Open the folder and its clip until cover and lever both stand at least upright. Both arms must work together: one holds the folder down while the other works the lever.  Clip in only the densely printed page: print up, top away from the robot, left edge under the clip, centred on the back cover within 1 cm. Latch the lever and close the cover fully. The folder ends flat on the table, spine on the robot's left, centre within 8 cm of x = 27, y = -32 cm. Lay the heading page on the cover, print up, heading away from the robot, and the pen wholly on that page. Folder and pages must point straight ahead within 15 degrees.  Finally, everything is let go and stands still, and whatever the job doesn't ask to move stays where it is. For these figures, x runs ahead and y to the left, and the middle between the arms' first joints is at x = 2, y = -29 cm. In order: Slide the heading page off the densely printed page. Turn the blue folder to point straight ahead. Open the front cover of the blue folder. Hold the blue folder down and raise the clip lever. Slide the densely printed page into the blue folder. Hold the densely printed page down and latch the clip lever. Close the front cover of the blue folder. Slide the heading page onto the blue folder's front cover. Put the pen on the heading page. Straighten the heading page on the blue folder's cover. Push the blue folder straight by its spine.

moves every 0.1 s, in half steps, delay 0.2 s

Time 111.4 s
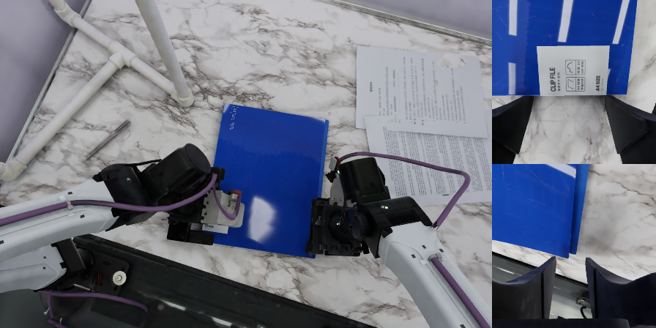C576 R537682250474597499596526493040 L480684270552585493487499401091

R500502500
R500506500
R500508500
R500512500
R500514498
R502516496
R502516494
R502518492
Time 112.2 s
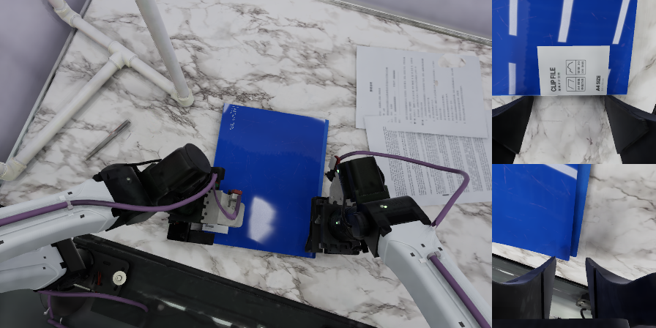C576 R537682252474597500596526494040 L480684270552585493487499401091

R501520488
R501522486
R503522484
R503524482
R505526480
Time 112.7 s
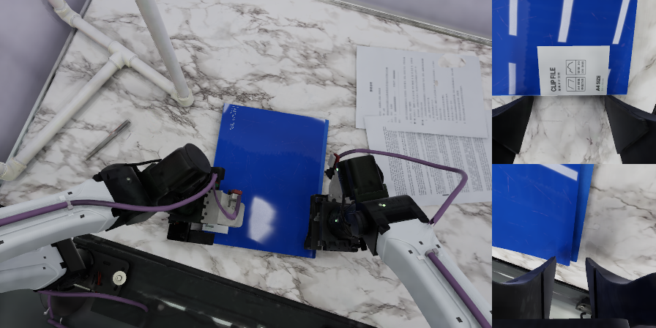C576 R536683253474596502596526494040 L480684270552585493487499401091

R503526480
R503526480
R503524480
R505524480
R505524478
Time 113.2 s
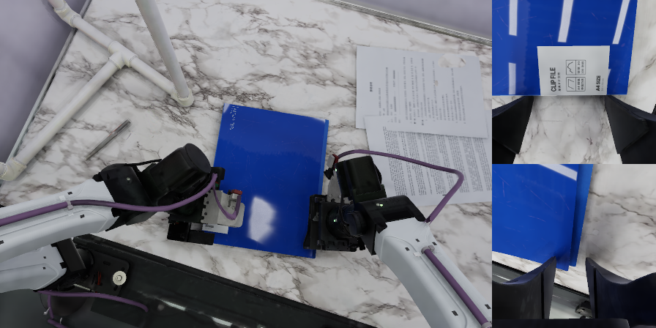C576 R536685253474597501596526494040 L480684270552585493487499401091

R500500500500500500500 L500500500
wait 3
R500498496
R500496494
R497492488498500498500
R495486484496500498500
R489486485
R483486485
R479490489
R480494491
R480496495
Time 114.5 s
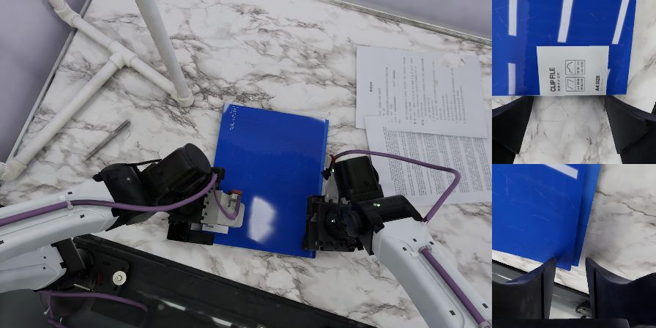C576 R535685252474596500596526496040 L480684270552585492487499401091

R482500497
R480500497
R480500501
R482502503
R484502505
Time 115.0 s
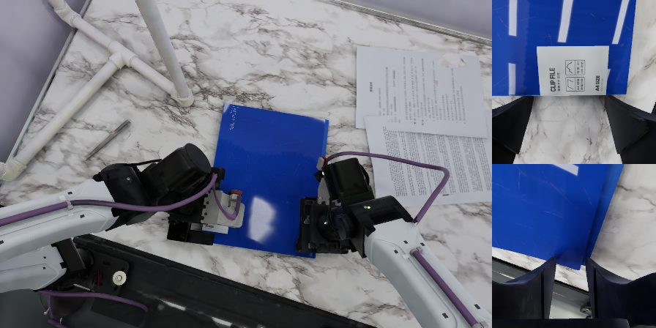C576 R531685251473596499596527496040 L480684270552585492487499401091

R486504503
R486502503
R488502503
R488502503
R488502503
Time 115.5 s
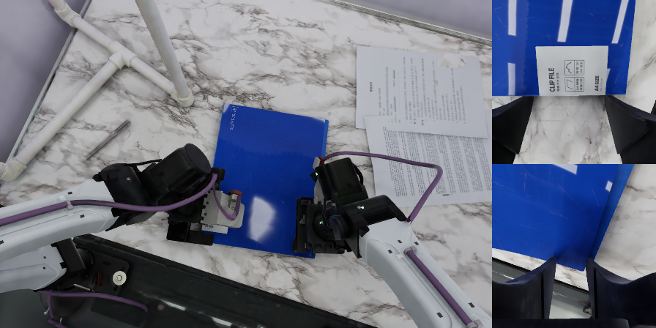C576 R530685251475597499597525495040 L480684269552585492486499401091

R488502503
R488502503
R490500503
R490500503
R490500503
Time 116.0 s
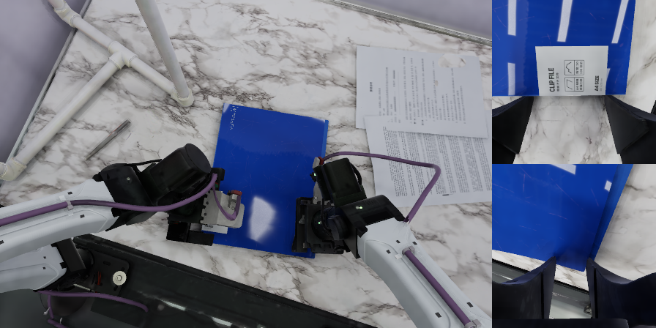C576 R530685251476597499597524494040 L480684269552585492486499401091

R490500503
R492500502
R492500502
R492500502
R492496504498500506500
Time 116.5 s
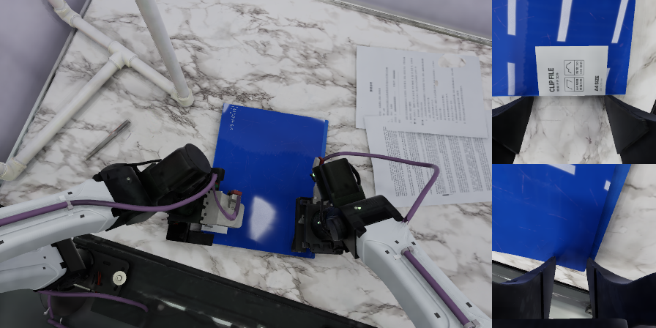C576 R530685251477597499597523493041 L480684269551585492486499401091

R492494504496502506500
R492486508492506508500
R493480510489510511500
R491470511489510519500
R491458511491510526500
R490450507498506534500
R488444505502504538500 L504498500
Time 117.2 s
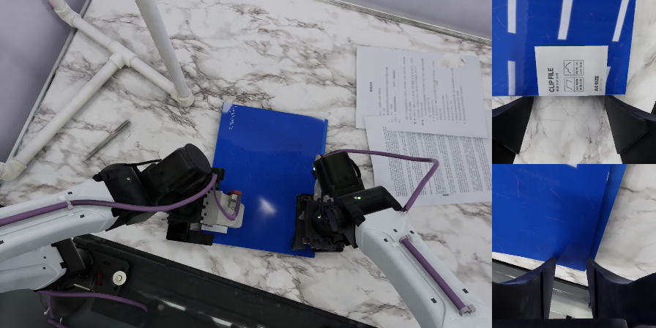C576 R530684252474596494596525487041 L480684270551586493487499401091

R486440505506500544500
R484434503510496548500
R480428503513494549500
R476428503513494551500
R472426503515494549495
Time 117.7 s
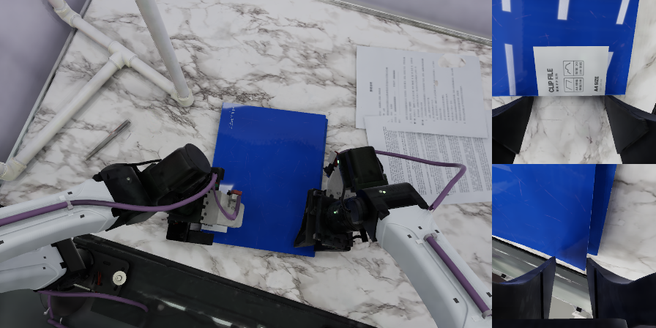C576 R531678253458591494590541482041 L479684270551586493487499401091

R468424504515494549495
R460420504516496547495
R452414506516498545500 L504498500
R456416506518502533500
R464424502517506519500 L494502496
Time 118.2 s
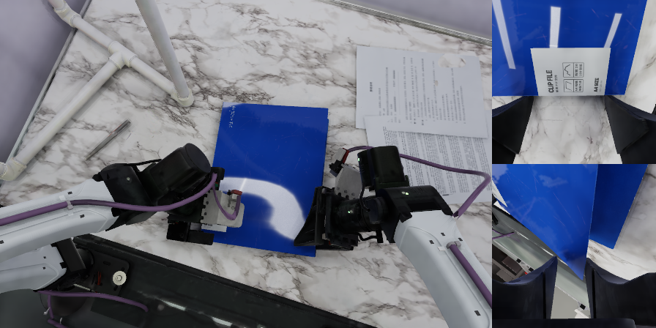C576 R527670254439579499579560485036 L481684270553585493486500401091

R466428500518510507500 L490504497
R468432500518514501500 L490506497498498506500
R468438502520520495500 L478502497498498506500
R472444505521526489500 L468498500
R474452507525532481500 L444486503498496506500
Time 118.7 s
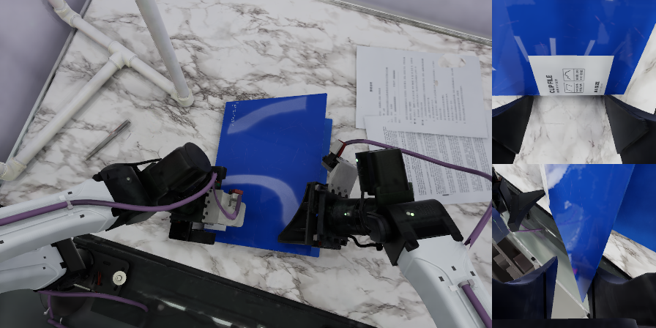C576 R518658255432573508573568490036 L481683270554584493486500401091

R479460511529538476500 L420476506498494506500
R483466515531542474500 L400470509498484508500
R487472521533546474500 L390474504495476510500
R503488524523540479500 L407498489491482514500
R506490530525540479500 L405504483487476519500
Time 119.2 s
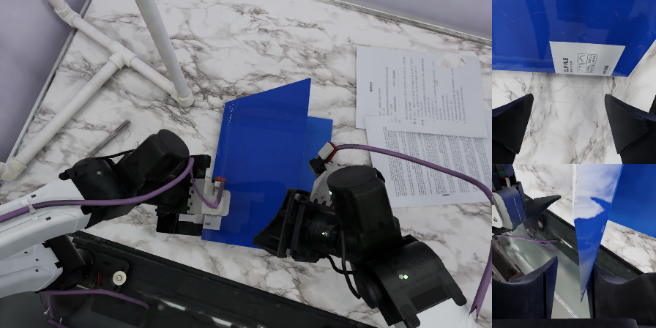C576 R507646254440574530576565494036 L474674276559581501495505400091

R504488534529542476500 L401504483485468519500
R506488530527534479500 L413508482485472519500
R504476530531534482500 L411496491487464517500
R508466542535538482500 L409494491485460517500
R514464541533534486500 L420500494487464517500
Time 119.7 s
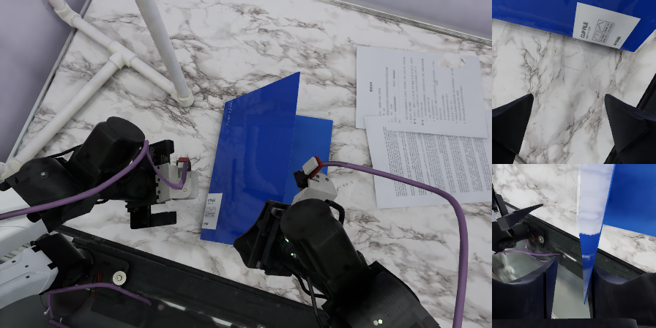C576 R501646254451576543581558490036 L463668277558581509511503401091

R512462535529526488500 L418484500491460514500
R524470539524526491500 L418474504491458514500
R528476537520522491500 L428482504491462513500
R526480529518516493500 L422476504491460513500
R527484527516514493500 L420478498489458513500
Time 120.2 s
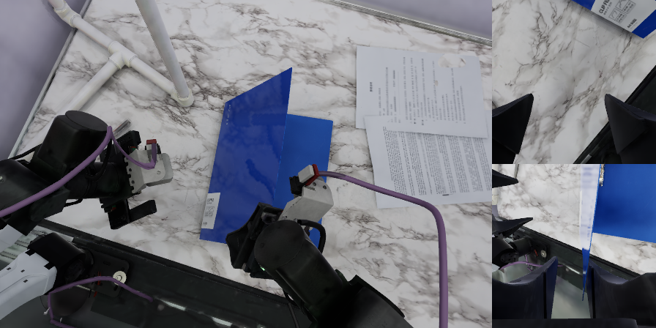C576 R498642255459573555582556488036 L450662281552583521535501406091

R525486525514514493500 L430484498489464513500
R525486523514512493500 L426478500491462513500
R523486521512510495500 L424476496489460511500
R519488515510508495500 L432484496489464511500
R513490511508506498500 L434482495491466511500
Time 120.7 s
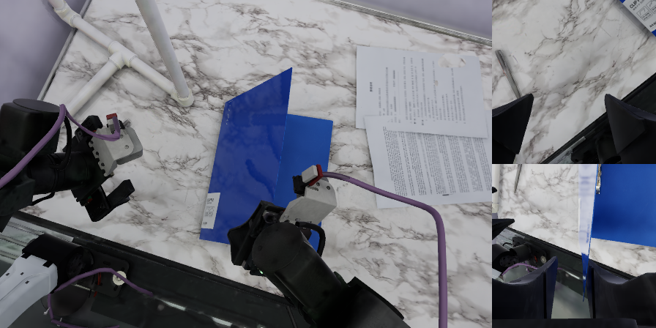C576 R500642257462572559583554487036 L440656284546584530555500417091

R508496508 L441486491489472511500
R504500504 L439484491488470509500
L448490493488474509500
L457494488488480509500
L465500486488484509500
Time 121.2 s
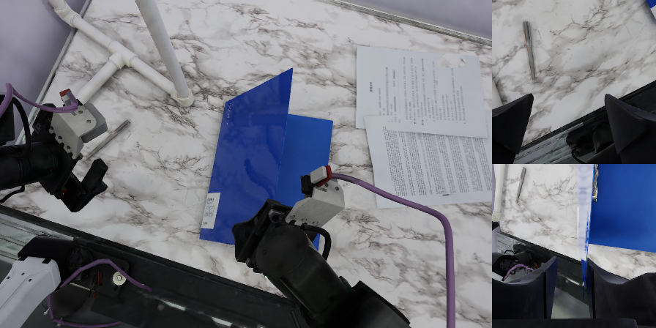C576 R501640259465570563583554486036 L430649287538583540572501431091

L465500488488484509500
L465500490490486509500
L467502490490486509500
L467502490490486509500
L475506489490490509500
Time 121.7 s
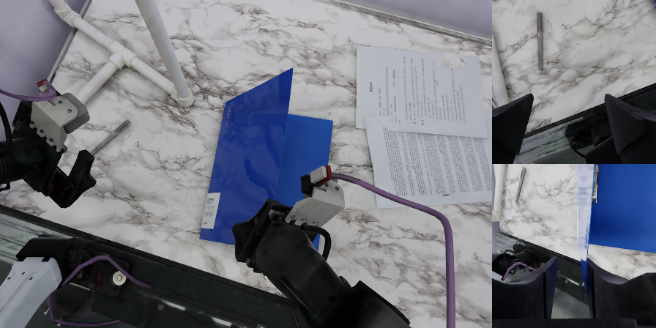C576 R501640259465570563583554486036 L426647287534584542578500437091

L475506489490492507500
L475506489490492507500
L477506487490492507500
L483506487490496507500
L487508485490498507500
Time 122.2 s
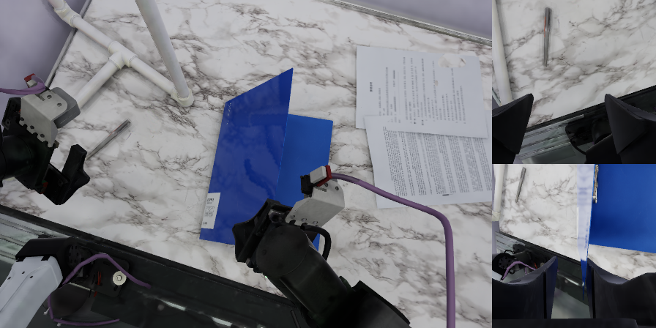C576 R501640259465570563583554487036 L424646288532584543581500441091

L487510487490498507500
L487510487490498507500
L487512487492498506500
L487510489492498506500
L489506491496498504500
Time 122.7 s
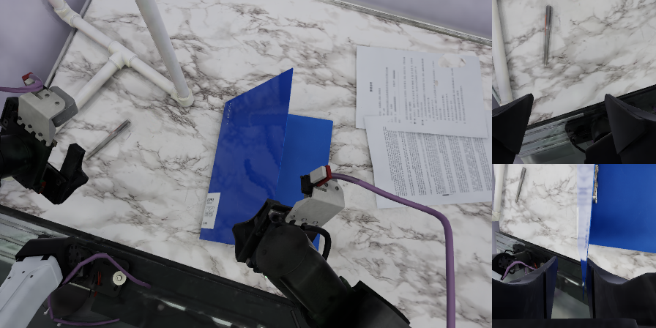C576 R501640259465570563583554487036 L424646288531585542581500441091

L494504494
L498502496
L500502500
hold
hold
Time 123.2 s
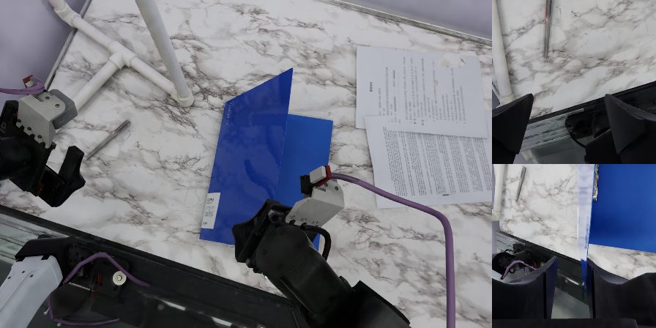C576 R501640259465570562583554487036 L422647286529587540581500442091

R504502502498500500487
R506504502498500500487
R514508503498500502477
R518510505500500502485
R522512503500500502480
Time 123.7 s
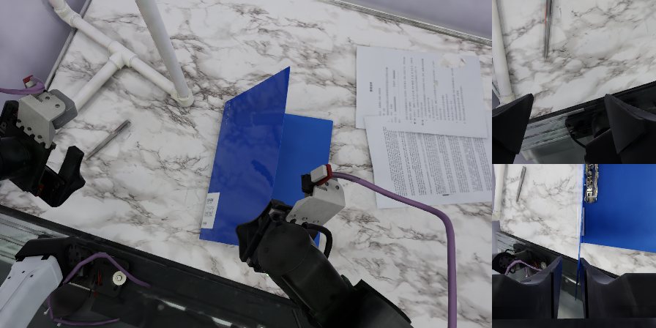C576 R502640259464570562583555486020 L422647286529587540581500442091

R524518501500500500490
R518520497
R512516499
R504510500
R498508498500502498500
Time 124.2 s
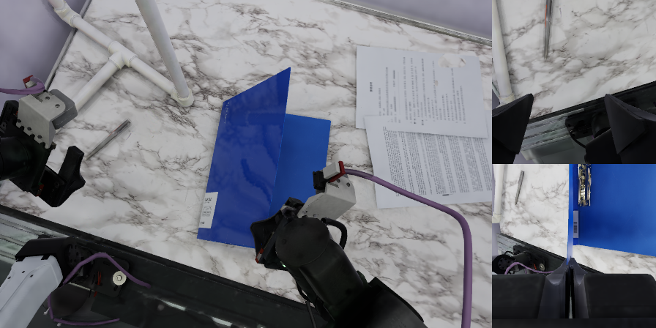C576 R505641260464570562582555486002 L422647286529587540581500442091

R484504501498504492499
R474498505497508486499
R460492510495512478499
R455488512495516474499
R459488512493520472499
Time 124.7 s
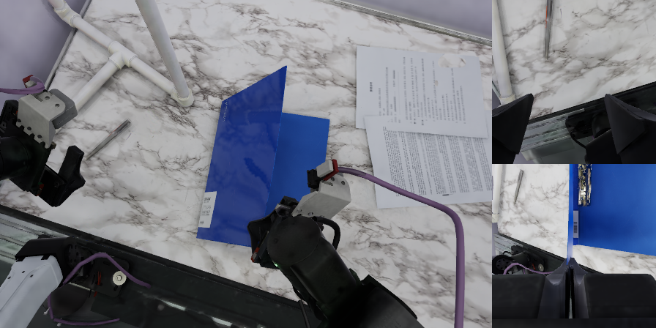C576 R502641261466571562584553486002 L422646287529587541581500442091

R463490514495522472499
R471494514495524472499
R481498513495522474499
R491500511495520476499
R504504506497518480499
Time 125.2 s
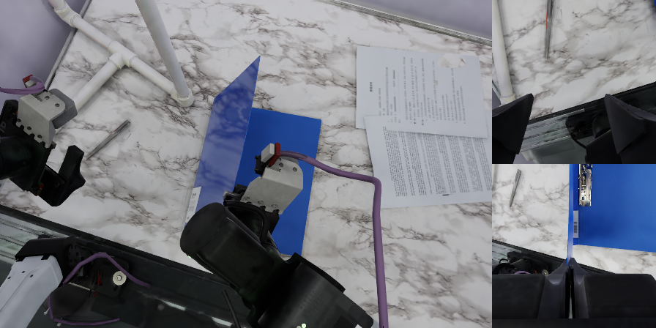C576 R489637264479577561590539481002 L422647287529587541581500442091

R508506502497516482499
R508508500497516482499
R504506502497514482499
R502508504497514482499
R504508502497512482499
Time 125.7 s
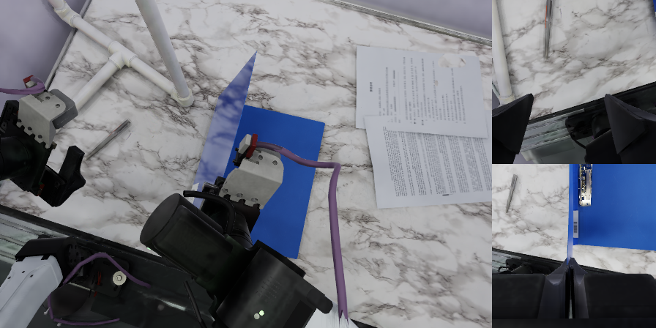C576 R486635265487579560591534476002 L422647287529587540581500442091

R506508500497512482499
R508510498497512482499
R512510497499510484499
R518512495499510486499
R520512495499508488499
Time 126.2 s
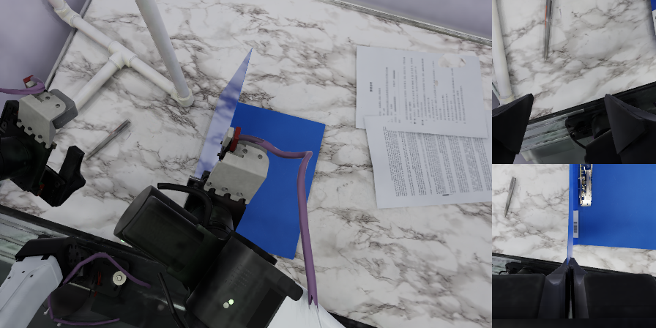C576 R483635267491580559592530474002 L422647287529587540581500442091

R520512495499508488499
R520512495499508488499
R518510495499506490499
R512508497500504492499
R510508497500502494499
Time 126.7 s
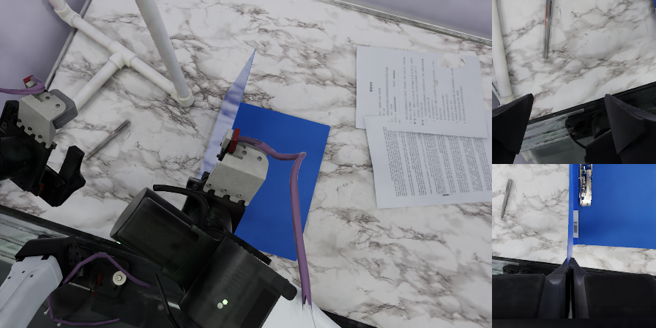C576 R484635266495580560592528471002 L422647287529587540581500442091

R508508500500502494499
R508508500500500494499
R506508500
R506508500
R506508500
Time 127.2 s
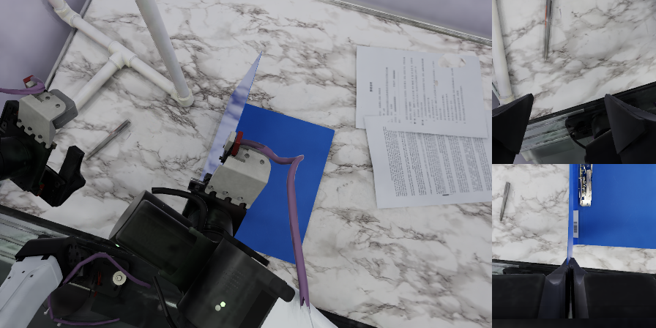C576 R484635266496580560591528469002 L422647287529587540581500442091

R506506500
R506506500
R506506500
R504506500
R504506502
R504506502
R502506502
R504506502
R504506500
R504506500500498496540
R504506500500498496540
R498502498498500502532
R486486499499502514500
R482478499501502518500
R482480499501502518500
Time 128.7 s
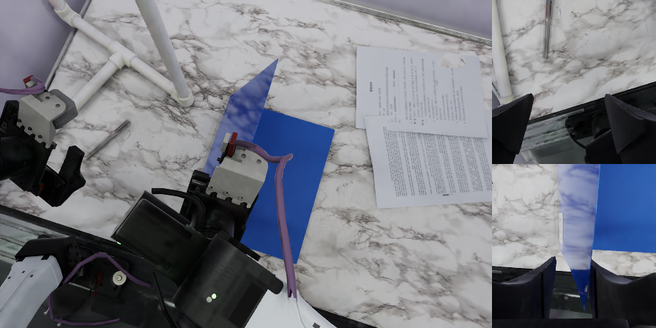C576 R487639266503580559594518471040 L422647287529587540581500442091

R482480499501502516500
R484480499501502516500
R488480499501502514500
R484478503501502510500
R480478505
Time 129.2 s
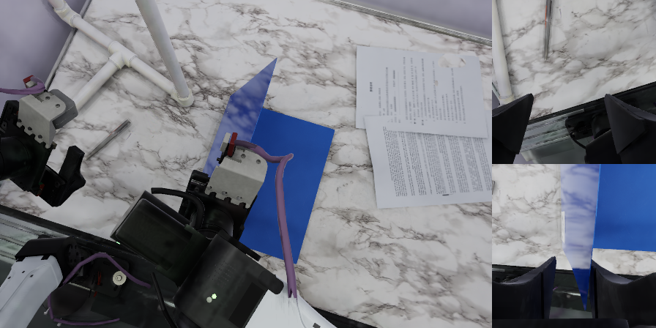C576 R486638266500581559593521470040 L422647287529587540581500442091

R466476510500502498508
R456484510497502490508
R450500509495500482509
R454518504493500476500
R466522502493500474506
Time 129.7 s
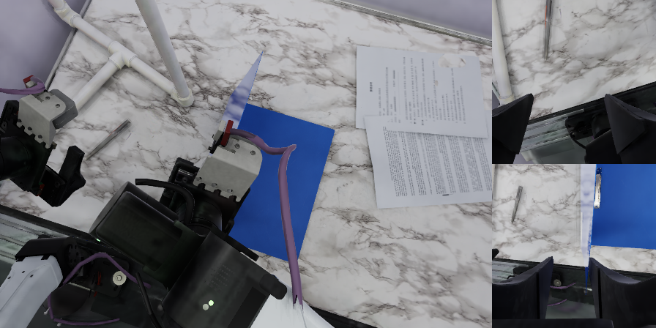C576 R479630269494579561590530470048 L422647287529587540581500442091

R474518505495502478500
R480518505497502482506
R480520505497502484500
R476522507499502486505
R472524509501502490500
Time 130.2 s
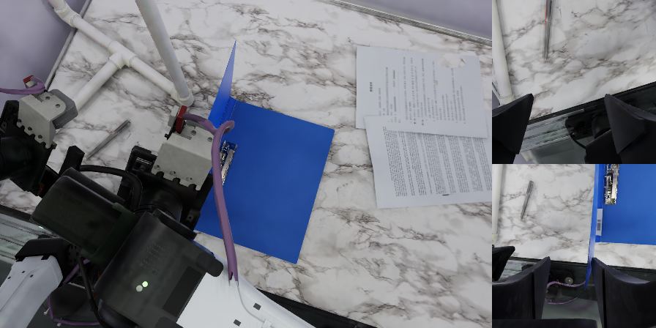C576 R469628271495580559591528470057 L422647287529587540581500442091

R470528508502500492505
R470528508502500494500
R465524512504500498505
R461526512504500502500
R470530508
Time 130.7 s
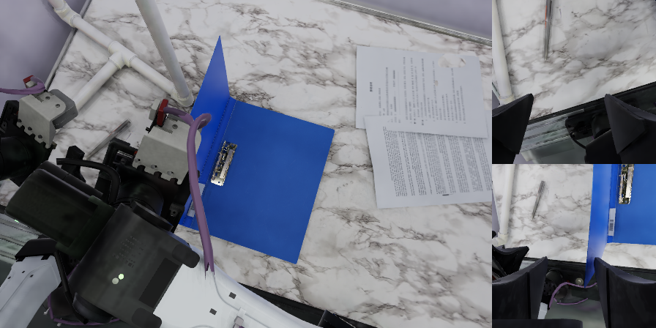C576 R462627273492579561590532470062 L422647287529587540581500442091

R466528510504500502500
R464530510504500502500
R464532508504500502500
R468536506
R470542506500498498505
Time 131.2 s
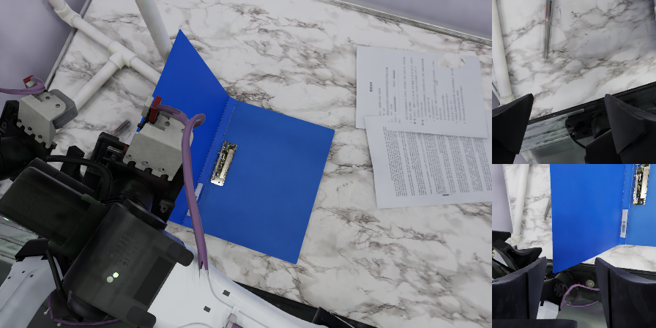C576 R458626275488577563587538470064 L422647287529587540581500442091

R472540505500498498505
R470540508500498498500
R474538503500498498500
R476536503
R478538501
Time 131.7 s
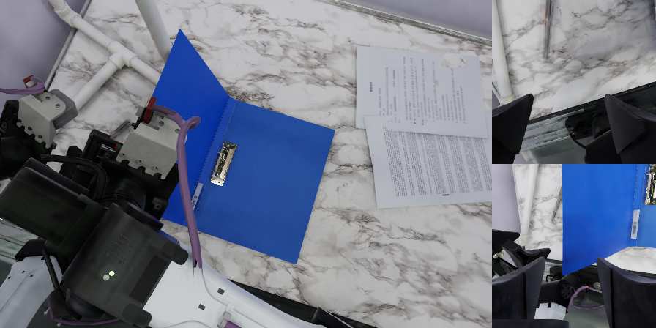C576 R455626276485575565586543471068 L422647286529587540581500442091

R482538499498498494500
R482538499498498494500
R484536499498498494500
R486536497498498492500
R488538497498498492500
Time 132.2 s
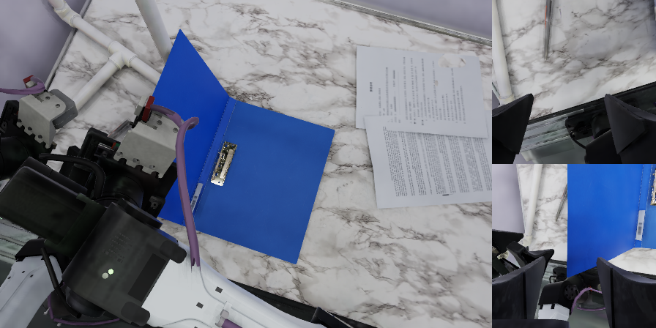C576 R454627277484574565585545471068 L422647286529587540581500442091

R488536497498498492500
R492526496498500494500
R498514500
R502502502
R506492502
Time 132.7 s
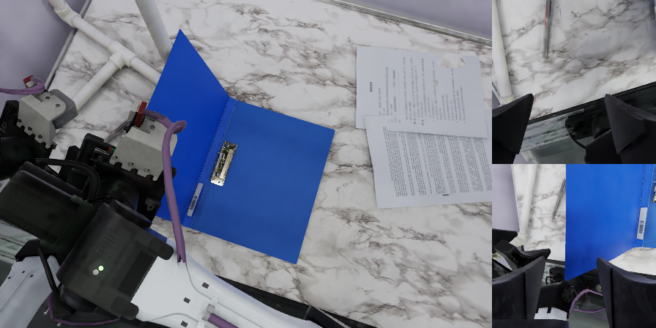C576 R451632276485576564586541471068 L422647286529587540581500442091

R506490502
R506490502
R506490502
R506490502
R506490502
R506490502
R506490502
R504490502
R504492502
R502494500
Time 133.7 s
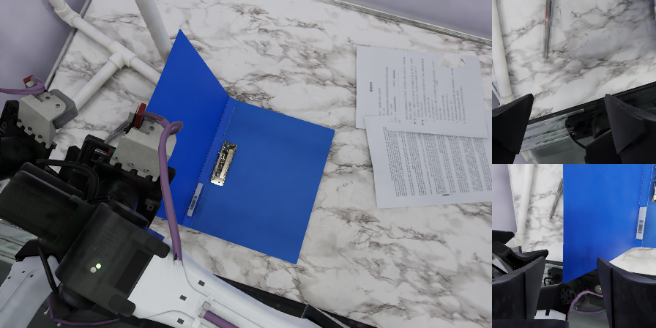C576 R451632276486576564586541471068 L422647286529587540581500442091

R502496500
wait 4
R506490498
R510484493
R521468485
R531452478
R549450475500496506500
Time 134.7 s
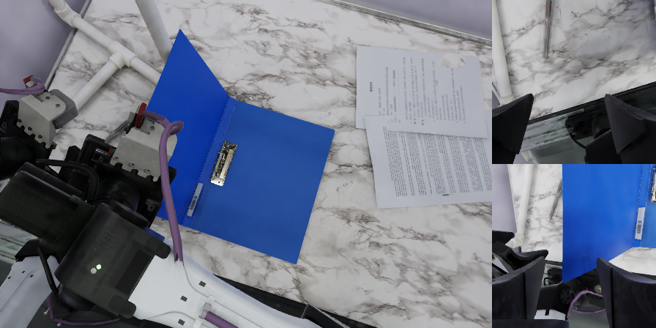C576 R452632276486576564587540470068 L422647286529587540581500442091

R563456475499494510500
R577488480495488516492
R570506494493484526492 L500498498500502502500
R552524507493480528494
R537532510494476532494 L500492498504508506494
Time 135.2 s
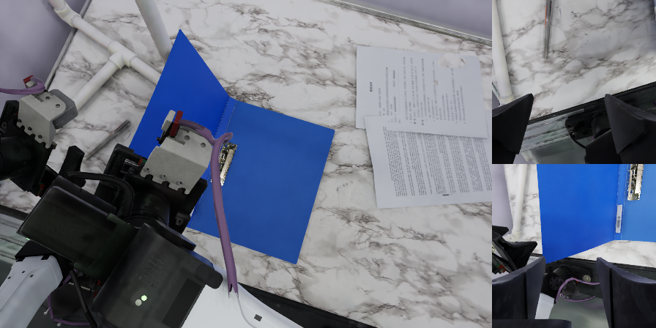C576 R468626270484577562585542469061 L422647286529587540581500442091

R526536509494472534494 L500488498507514510494
R530542500492468534495 L500484498511518513495
R534536500492468536494 L498478498513524517494
R538528504494468538494 L496470498519528519494
R536530500496466536500 L494466500521530521500
